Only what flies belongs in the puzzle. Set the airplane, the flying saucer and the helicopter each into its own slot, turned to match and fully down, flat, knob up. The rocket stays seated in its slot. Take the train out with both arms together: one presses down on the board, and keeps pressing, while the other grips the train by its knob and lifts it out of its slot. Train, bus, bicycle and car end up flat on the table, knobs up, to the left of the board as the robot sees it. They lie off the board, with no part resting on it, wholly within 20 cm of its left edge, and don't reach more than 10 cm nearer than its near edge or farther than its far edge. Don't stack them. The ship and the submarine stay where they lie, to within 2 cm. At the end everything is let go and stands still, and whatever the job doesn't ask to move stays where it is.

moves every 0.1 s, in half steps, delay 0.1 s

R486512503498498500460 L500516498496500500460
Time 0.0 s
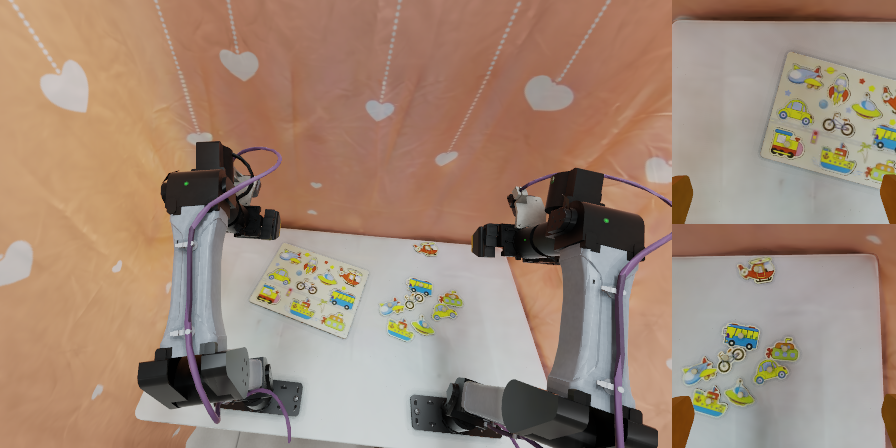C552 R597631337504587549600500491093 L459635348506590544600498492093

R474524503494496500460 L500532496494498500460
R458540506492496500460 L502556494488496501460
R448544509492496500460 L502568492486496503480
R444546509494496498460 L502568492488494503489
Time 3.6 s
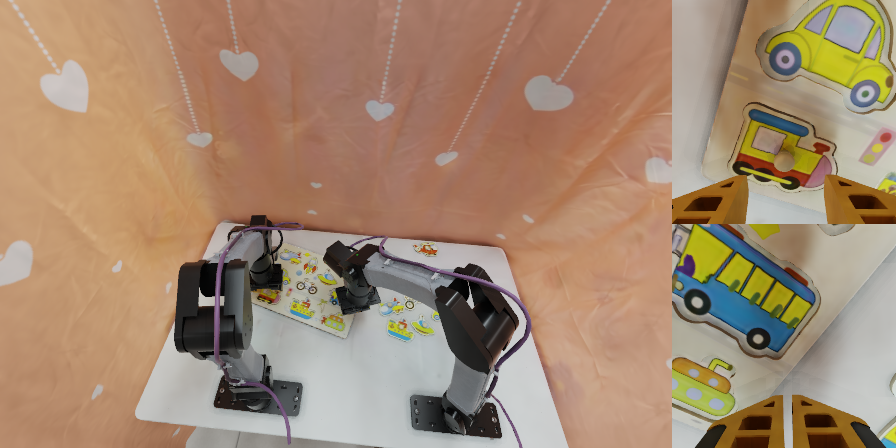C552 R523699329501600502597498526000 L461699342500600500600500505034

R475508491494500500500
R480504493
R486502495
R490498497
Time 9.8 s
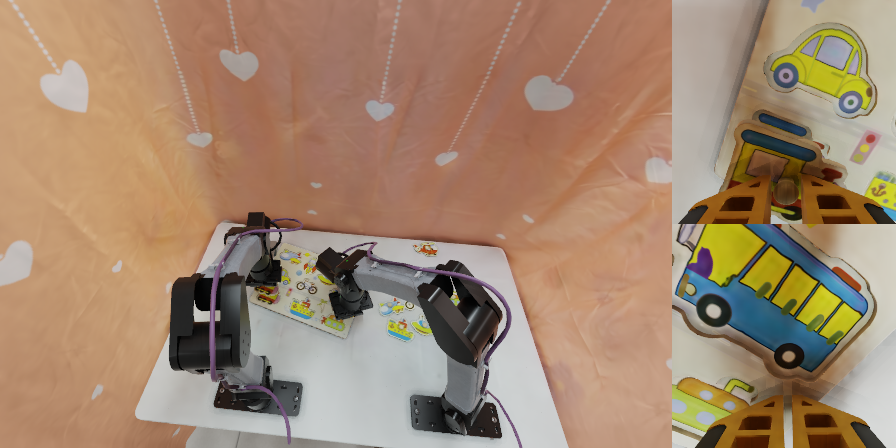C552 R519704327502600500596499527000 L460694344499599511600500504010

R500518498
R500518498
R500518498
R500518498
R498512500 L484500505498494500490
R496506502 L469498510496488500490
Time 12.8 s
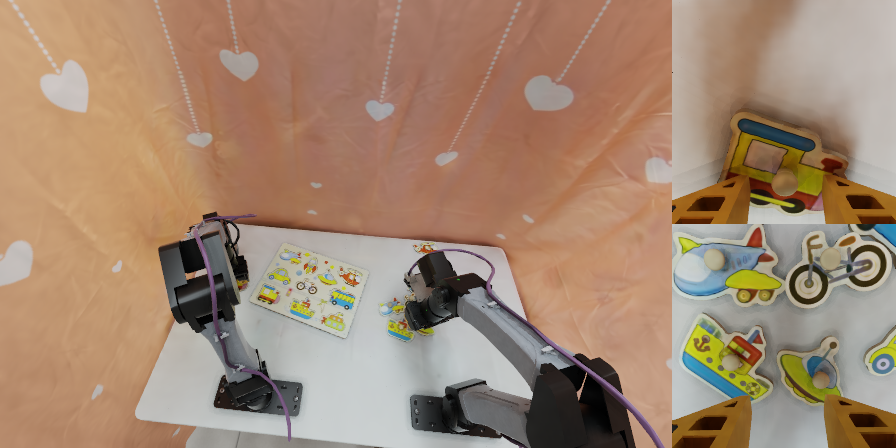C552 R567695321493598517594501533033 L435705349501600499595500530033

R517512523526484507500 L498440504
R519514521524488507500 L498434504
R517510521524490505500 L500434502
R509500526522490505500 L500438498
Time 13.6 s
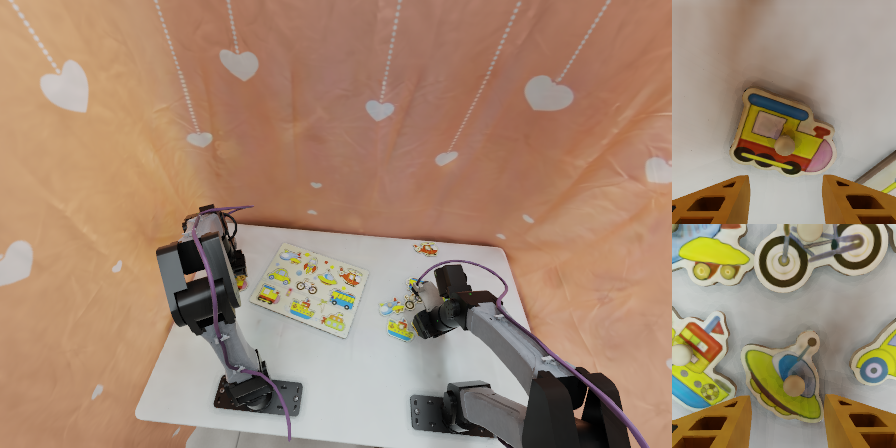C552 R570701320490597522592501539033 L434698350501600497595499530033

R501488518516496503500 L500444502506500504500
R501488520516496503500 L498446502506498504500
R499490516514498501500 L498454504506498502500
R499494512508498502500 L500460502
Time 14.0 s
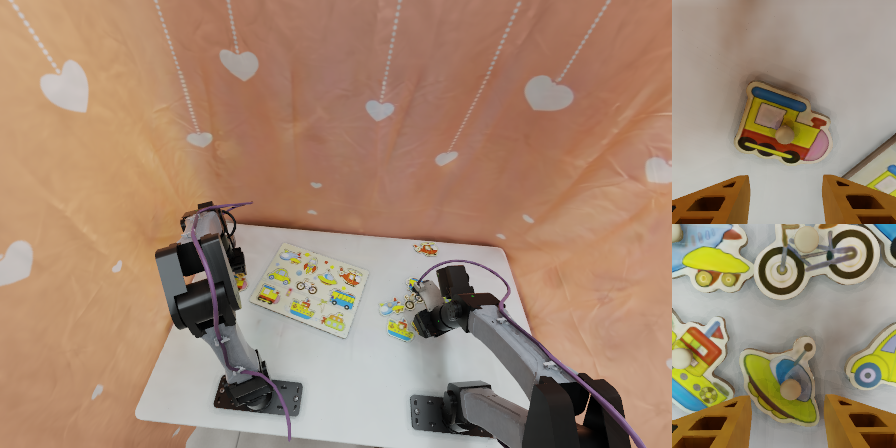C552 R571699322488596527592500540033 L434695350501600498595500530033

R498498506 L500462500
L500462502
L498462504506500502500
L498468504506500502500
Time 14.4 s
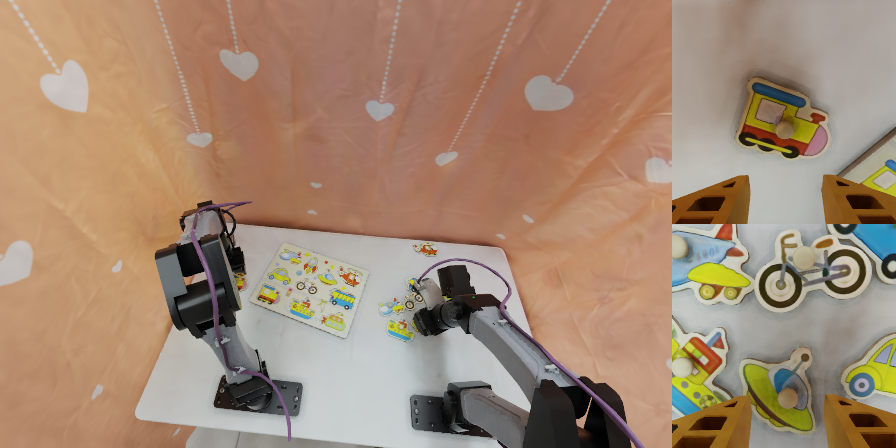C552 R570699323488595528591500541033 L435694350501600498595500530033

L500480502
L502494496
L500502498
hold
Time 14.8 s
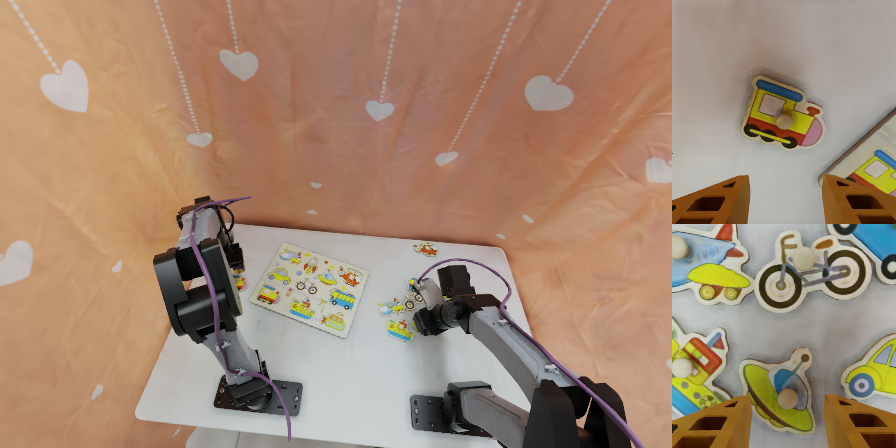C552 R570699323488595528591500541033 L435690350501600500595499530033

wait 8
R502514496
R504526494500502500500
R504534494
R502534496
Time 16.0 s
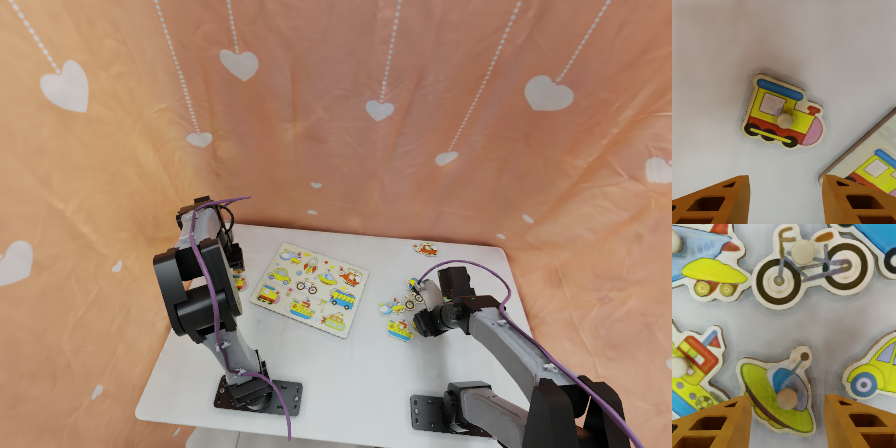C552 R571702321488596527592500540033 L434690350501600500595499531033

R500522504
R498512508
R498506508504500500493
R500504506502500500493
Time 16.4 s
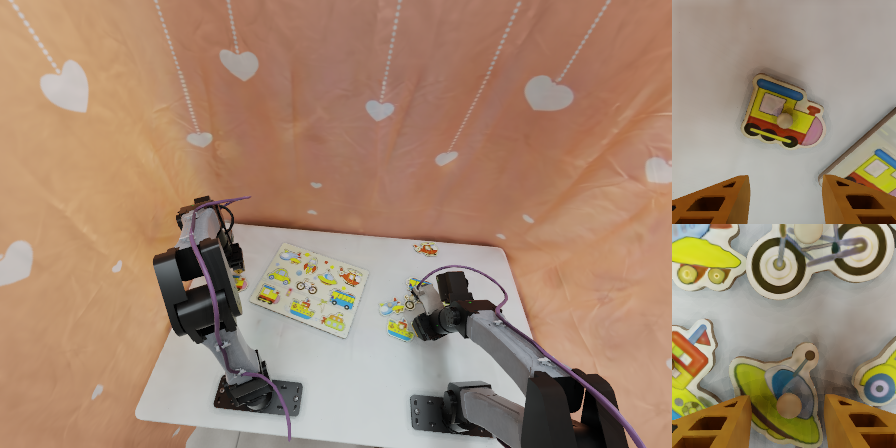C552 R571704321488595527592500540032 L434690350501600500595499531033

R500504502
R500504502
hold
hold
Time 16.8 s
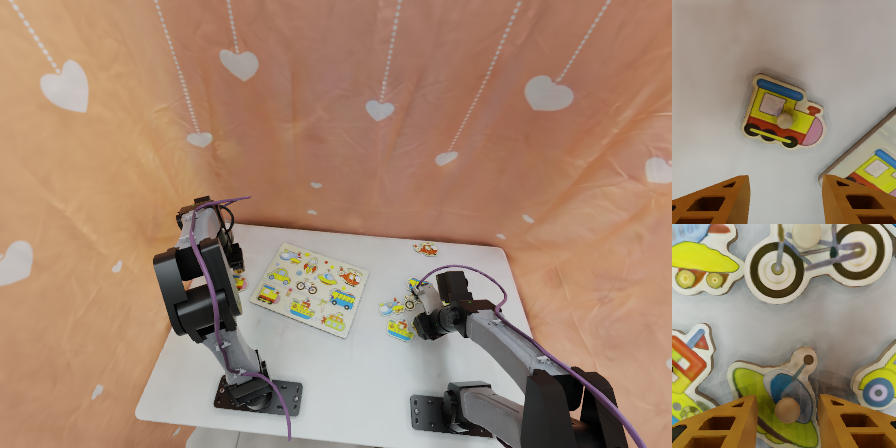C552 R571704322488595528592500540027 L434690350501600500595499531033

hold
hold
hold
hold
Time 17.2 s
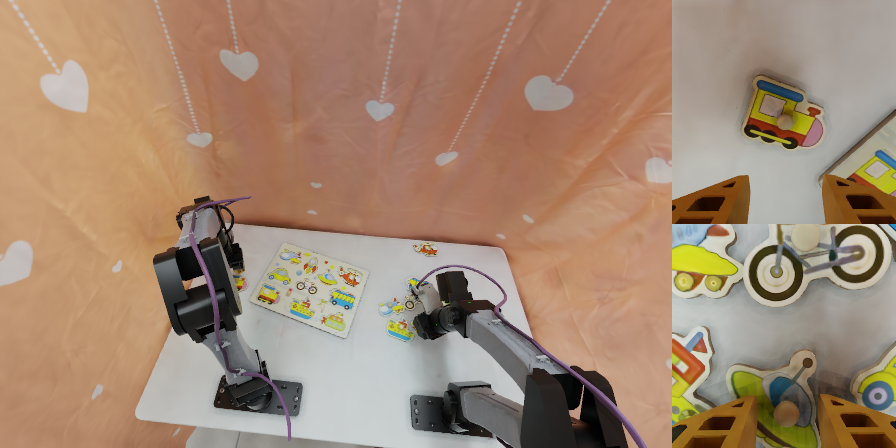C552 R571705322488595528592500540027 L434690350501600500595499530033

hold
R500500498500500500493
R500500498500500500493
hold
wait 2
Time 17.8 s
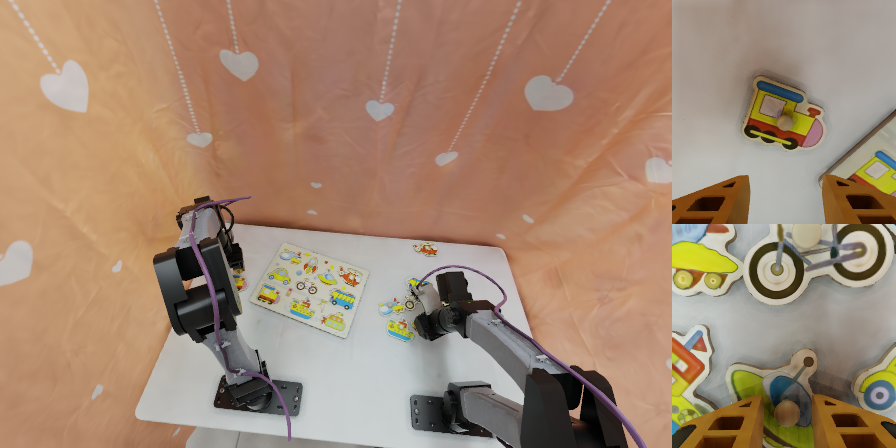C552 R571705322488595528592500540020 L434690350501600500595499530033

hold
R500500500500500500479
R500500500500500500479
R500500500500500500490
R500500500500500500490
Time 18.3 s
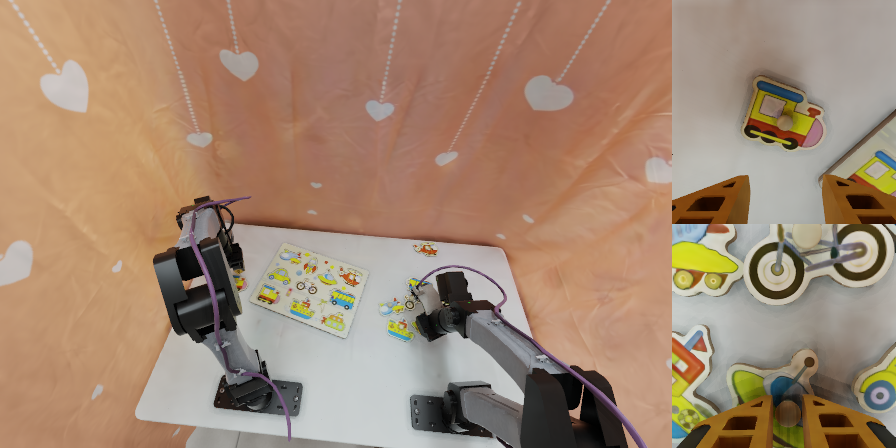C552 R571705322488595528592500540011 L434690350501600500595499530033

R500500500500500500490
R500490504506500500490
R501478510512500499490
R499462512516500499490
R499448512516500501490
R500446506510500499490
R502444502504502500490
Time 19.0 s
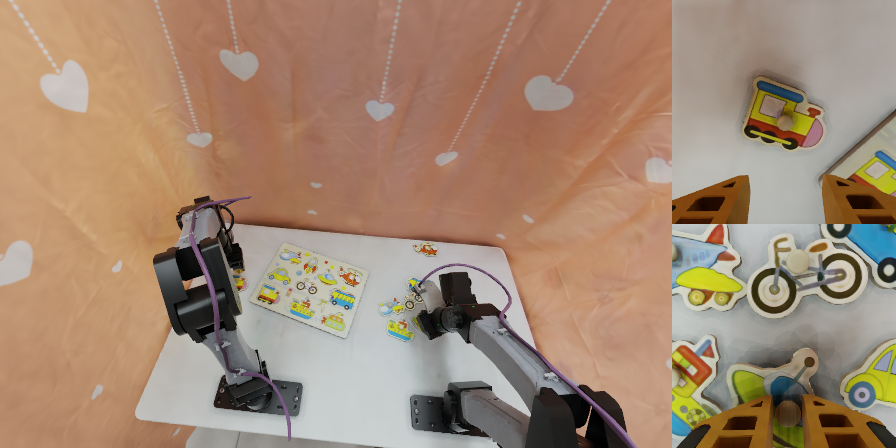C552 R571701323487593535592497540011 L434690350501600500595499530033

R500456502
R500468502
R500482498
R500484498
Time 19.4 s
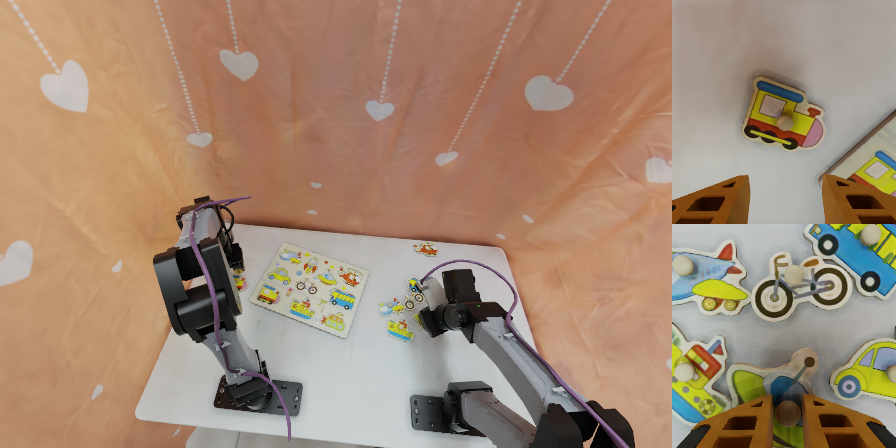C552 R571697324487592537592497540011 L434690350501600500595499530033

R500482502
R500480504
R500482506
R502488504
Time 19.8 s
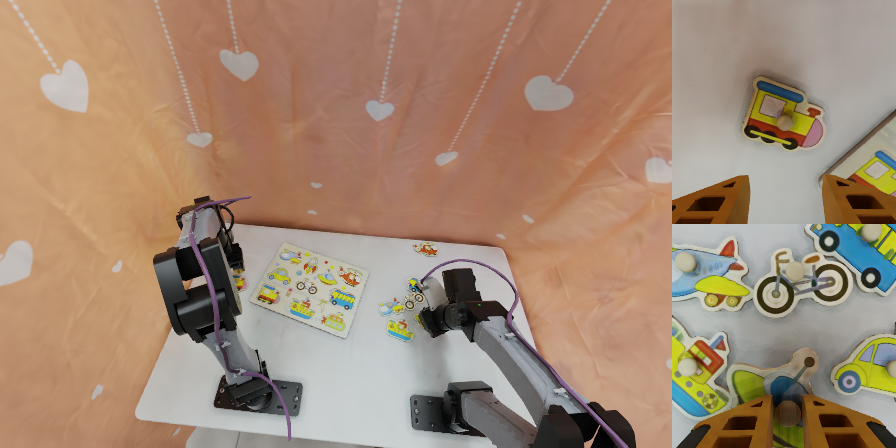C552 R571695323487592536592497540011 L434690350501600500595499530033

R502496500
hold
hold
hold
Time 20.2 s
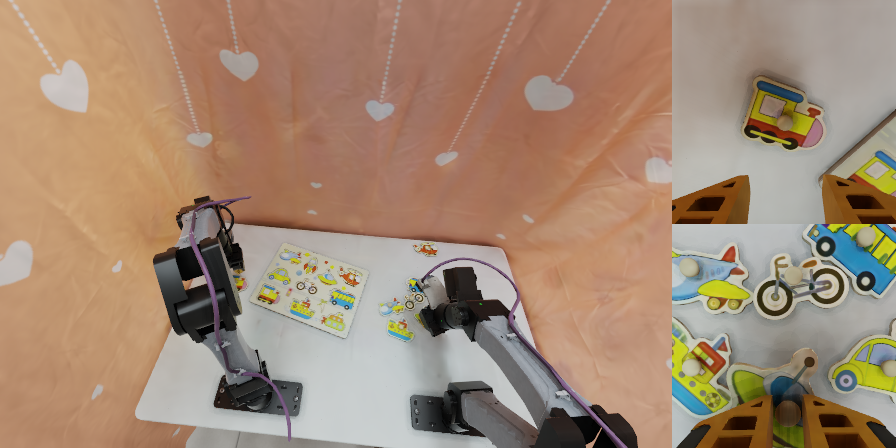C552 R571694323487592536592497539011 L434690350501600500595499530033

hold
R498496506
R489488521
R474478540498498500490
R455474559
R436476574492498500490
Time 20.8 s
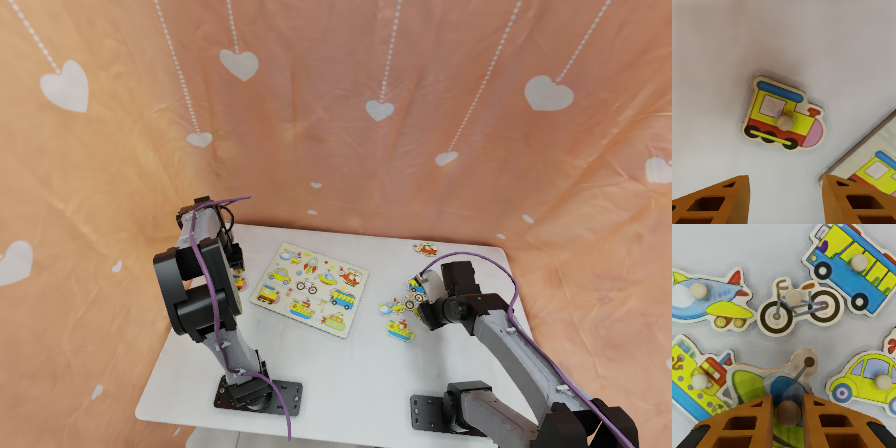C552 R568691328486592537592497540011 L434690350501600500595499530033

R419480583490502501490
R401486592488504499490
R381498591488506499490
R365514584488506497490
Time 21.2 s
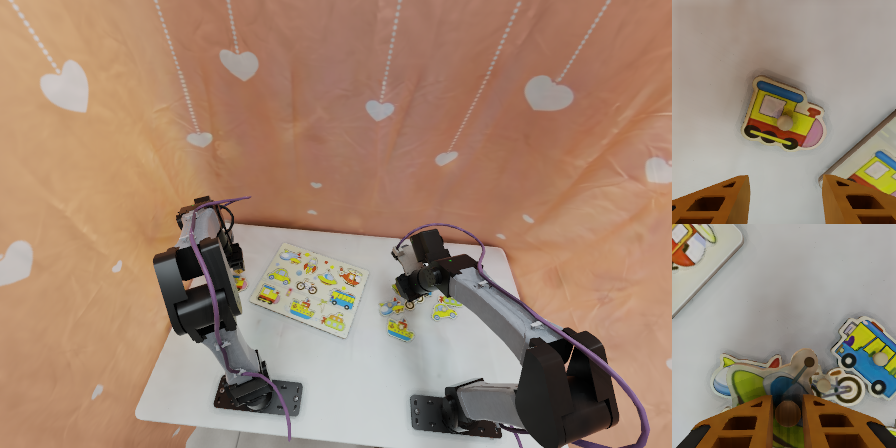C552 R553685343484593534590500543011 L434690350501600500595499530033

R354530572490508497490
R351546556490508495490
R354556540490508495490
R367562526492508492490
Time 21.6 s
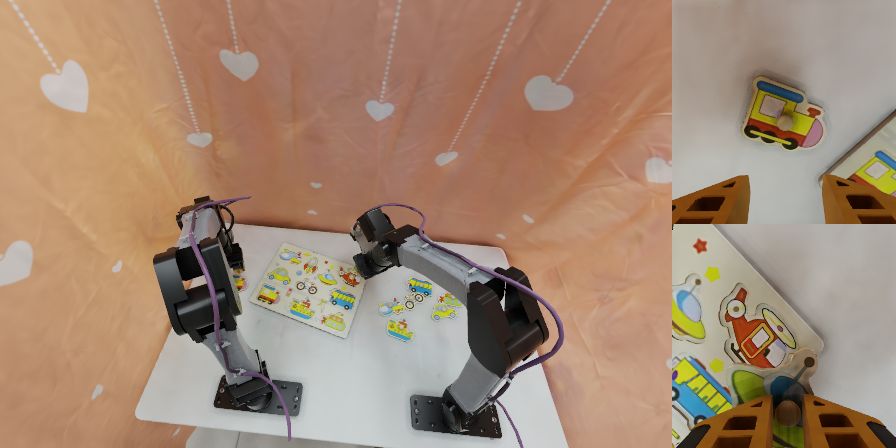C552 R527687356483594531589502545011 L434690350501600500595499530033

R387564512492510492490
R416560503494510492490
R450550499494508492490
R484540497496508492490
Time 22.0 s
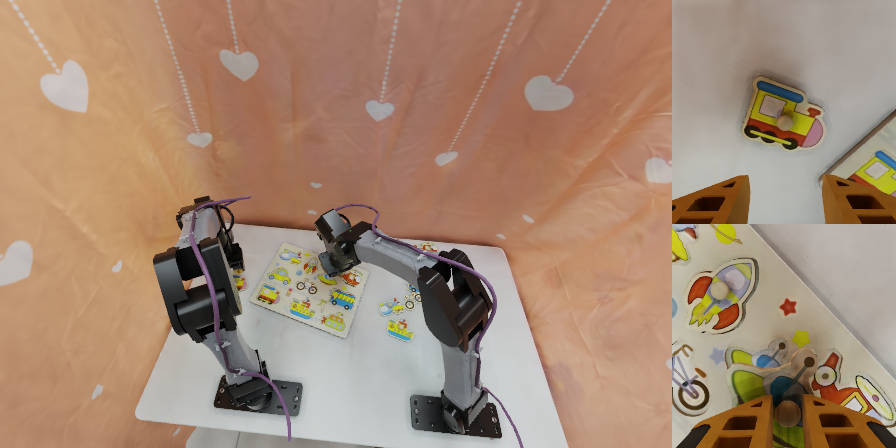C552 R505694359483594529590503544011 L434690350501600500595499530033

R502532498496506492490
R508530498497504490490
R506530498497502490490
R506530498497500490490
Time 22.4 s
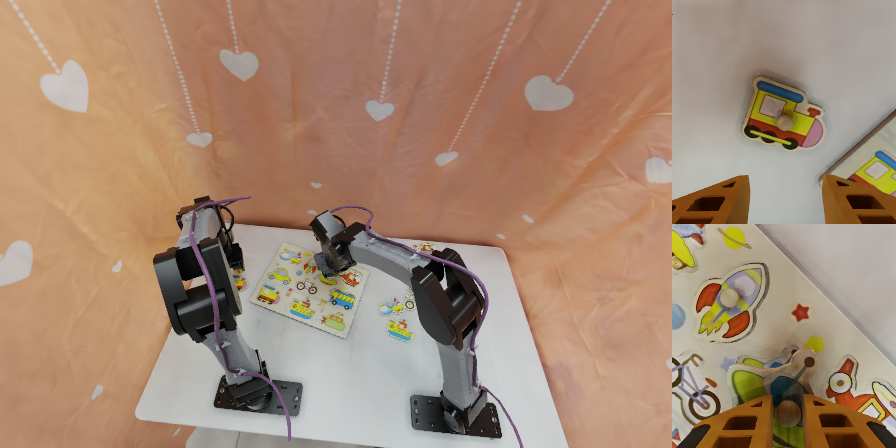C552 R505694359484594529591503542011 L434690350501600500595499530033

R506530496496500492490
R504528496496500492490
R502518496
R500508498
